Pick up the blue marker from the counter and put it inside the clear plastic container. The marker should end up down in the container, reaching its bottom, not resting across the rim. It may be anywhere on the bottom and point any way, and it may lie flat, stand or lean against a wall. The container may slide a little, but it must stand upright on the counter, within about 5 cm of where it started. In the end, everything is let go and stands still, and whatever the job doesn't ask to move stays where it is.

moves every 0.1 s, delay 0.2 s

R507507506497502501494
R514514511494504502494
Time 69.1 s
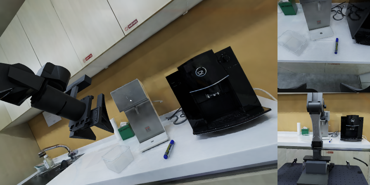C498 R462515349528564571593501463075

R523522518490506503494
R529529520488507504500
R529528518488508503500
R528527516489508503496
R528526516489507503493
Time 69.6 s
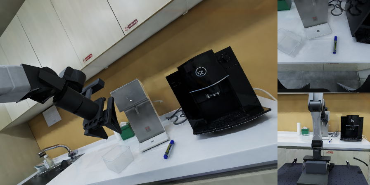C498 R468521356528571565592500460062

R527525515490507503500
R527528516489507504496
R526530516489507504494
R524529515490506504500
R524530515491506503495
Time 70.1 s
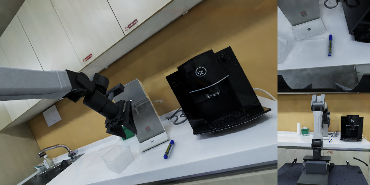C498 R479530366530578555589499454051

R524531515491506503494
R523529516492506503500
R522529517493505503500
R519528514493504503500
R516526511494504502500
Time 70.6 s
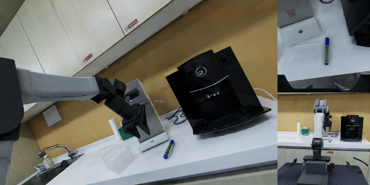C498 R489539377530582548587497451046

R514523508494504502500
R509519502494503502500
R509517501495503502500
R507517499495503502500
R507517499495503502500
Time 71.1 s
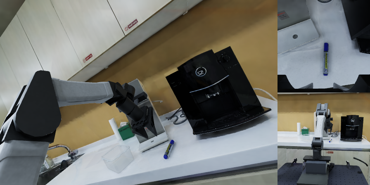C498 R494545384530584546586497449045

R507518499495503502500
R506518498495503502500
R506517498495503502500
R506517498495503502500
R505515497495503502500
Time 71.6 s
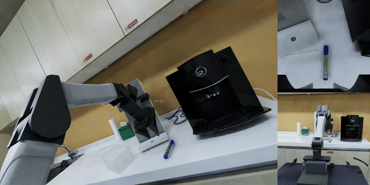C498 R496547387530584545586497449045

R504514494495503502500
R502513492495503502500
R502513492496503502500
R502513492496503502500
R502513492496503502500
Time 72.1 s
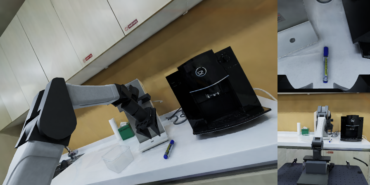C498 R497548388530584545586497449045

R502512493496502502500
R500511494496502502500
R499508496497501501500
R499502498
R499497501
R499497502
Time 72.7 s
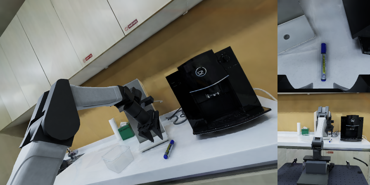C498 R498552386530587540585496447045

R499497502
R499497502
R499497502
R500497501
R500497501
R500497501
R500497501
R504505505
R507513510502500499500
R511524516503499499500
R513534521504499499500
R511532518503499499500
R510530516
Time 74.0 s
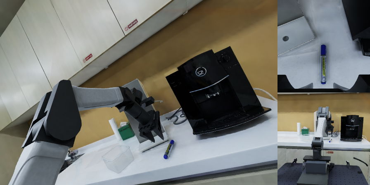C498 R499554388531586542584496447045

R510525514503499499500
R511523514504499499500
R510522512503499499500
R509521510
R507520508
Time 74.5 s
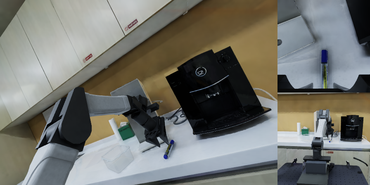C498 R502563393532584543584496446045

R507518507502499500500
R507515507
R507511507
R506513505
R505517504
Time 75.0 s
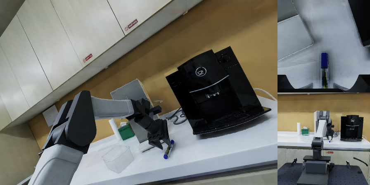C498 R503567395533583545584496446045

R504516503
R503514502
R503511502
R503508503
R503508503
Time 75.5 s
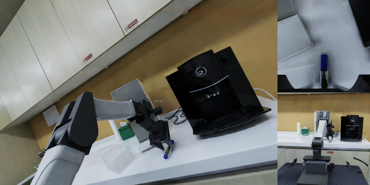C498 R504569395533583545584496446045

R503508502
R503507502
R502504502
R501500502
hold
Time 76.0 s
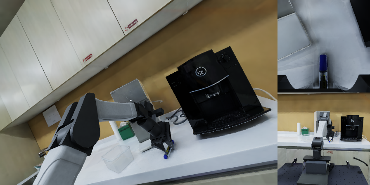C498 R505571395532583545584496446045

hold
hold
hold
R499500500500500500460
R500500500500500500460
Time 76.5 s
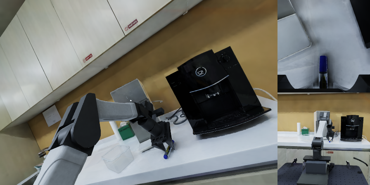C498 R505571396532583545584497447045

R500501500500500500469
R500501500500500500486
R500501500500500500486
R500501500500500500486
R501484502503500498490
R502468504506500497490
R502446505510500495490
R502425507513500493490
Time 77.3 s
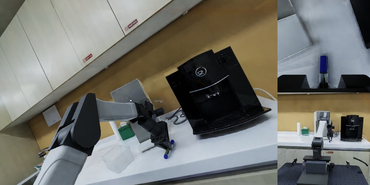C498 R505571396532583546585497447015

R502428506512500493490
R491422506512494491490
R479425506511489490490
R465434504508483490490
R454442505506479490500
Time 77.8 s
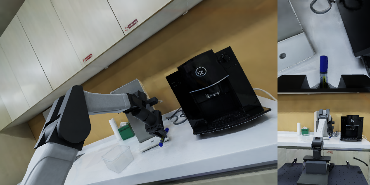C498 R506555398537576554585496448010

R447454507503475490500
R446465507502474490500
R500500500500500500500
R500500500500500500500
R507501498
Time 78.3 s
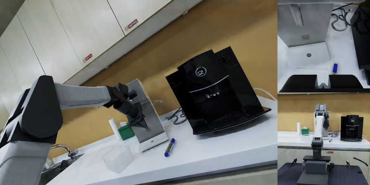C498 R491538401529568567595489470000

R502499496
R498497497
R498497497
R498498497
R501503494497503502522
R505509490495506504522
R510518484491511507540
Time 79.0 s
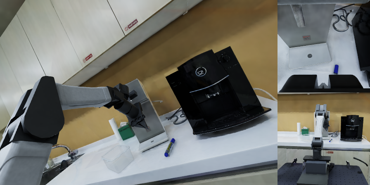C498 R492539402529568567595490469002

R513526479488514510519
R512526478488513509510
R511527474487514509500
R508523475488513508500
R506518479490512507500
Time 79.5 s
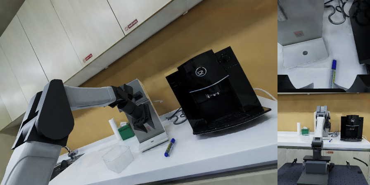C498 R496544399530575559592494461043

R506515481491510506500
R505513483493509505500
R505511485494508505500
R504511485494507504500
R504510486494507504500
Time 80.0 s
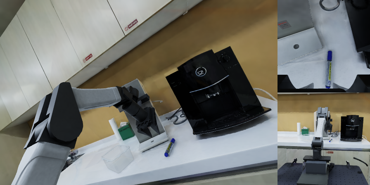C498 R498549394530581550588496453043

R504511486494507504500
R505510486494507504500
R504509488494506503500
R503506490495505502500
R502505492496504501500
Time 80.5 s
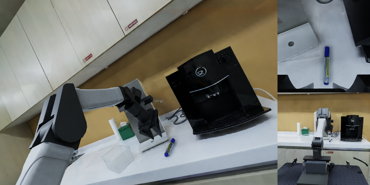C498 R499552391530585544585497448043

R501504493497503501500
R501503494497503501500
R501503494498503501500
R501503495498502501500
R501503496
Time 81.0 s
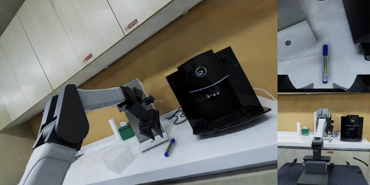C498 R499552391530586542584497446043

R501503496
R501502498
hold
hold
hold
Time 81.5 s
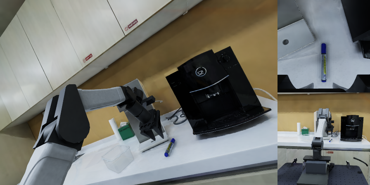C498 R500552389530586540583497445043

hold
R503511506501500499500
R508521511
R511530516503500498500
R513533517503500498500
R513526517505500497500
R513517516505500497500
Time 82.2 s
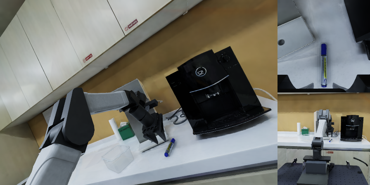C498 R501561392530587539583496445043

R512510515506500497500
R510508514505499497500
R509505513505499497500
R508503512505499497500
R507502511505499497500
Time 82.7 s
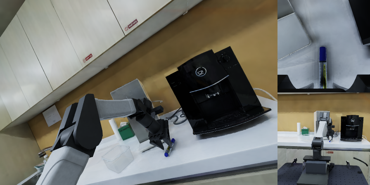C498 R504568394531586540583497444043

R507502510505499498500
R507505509504499498500
R505507507503499499500
R503507505
R501503505
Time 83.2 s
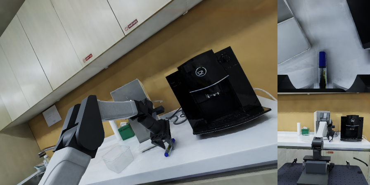C498 R506570396533584543583497444043

R501500505
R501500505
R501500504
R500500503
R500501502
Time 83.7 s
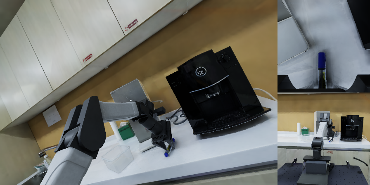C498 R506571397533584544583497444043

hold
hold
hold
hold
hold
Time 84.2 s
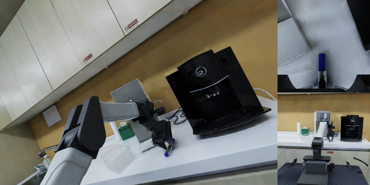C498 R507571397533583545583497444043

R499500500500500500460
R499501501500500500460
R499501501500500500472
R499501500499500500486
R499501500499500500486
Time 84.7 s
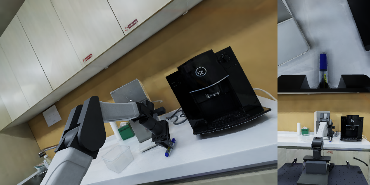C498 R506571398533583545583497444015

R499501500499500500486
hold
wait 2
R498501500
R498501499
R498501499
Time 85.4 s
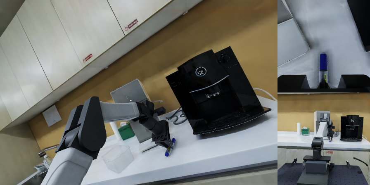C498 R507571398533583545583497444015

R499501499
R499501499
R499501498
R499501499
R499501499
hold
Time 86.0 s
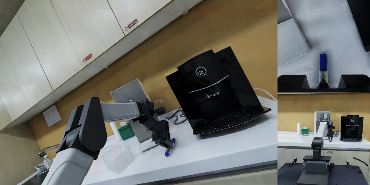C498 R507571398533583545583497444015

hold
R500485500502500499490
R501470502505500497490
R502448504509500495490
R503425506512500493490
R504427507512500493490
R504412509516499491490
R504428509514499492490
R502421507515499491490
R493415505515496490490
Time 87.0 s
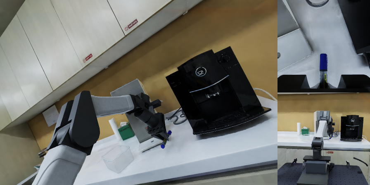C498 R507559398535580549583498444015

R493428504513496491490
R486421503513493489490
R471429504511486488490
R458436505508480487490
R450447507507476487490
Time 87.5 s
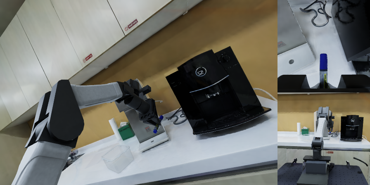C498 R506539398539571558585496447015

R449454509507474487490
R465463507507481490490
R468468507506481489490
R467471508506480489490
R460473506505477488490
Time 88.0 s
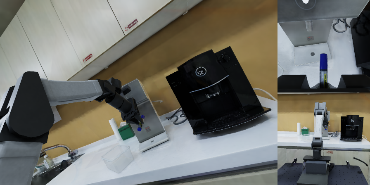C498 R487530399528569567595487473015

R453472509506474487490
R451471512507472487490
R453471513508472487490
R457474514508473487490
R459476514508474488490
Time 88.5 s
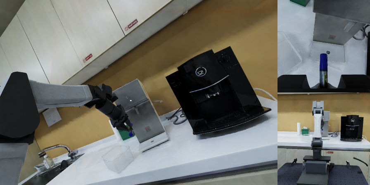C498 R472532400515571569598479500015

R458479518508473488490
R457480521508473488490
R459484527508474489490
R462489533508476490490
R471492533507480492490
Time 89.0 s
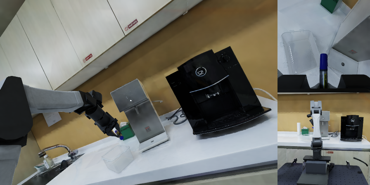C498 R454532404498570571588467535015

R477499535506484494490
R482502535505487495490
R485501534504489496490
R485500529504490496490
R487495518503493498490
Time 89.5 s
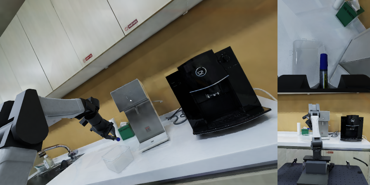C498 R446536416489569571578461549015

R490494514503495498490
R493493513504496499490
R494494515505497499490
R494496513504497500490
R494495513504497500490
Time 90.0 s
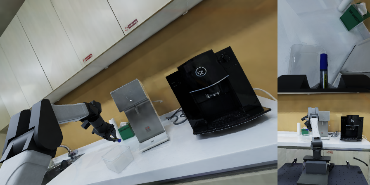C498 R444540422487570570574460554015

R494494513504497500490
R494492513504497500490
R494492513504498499490
R494491510504498499490
R494491506504498500490
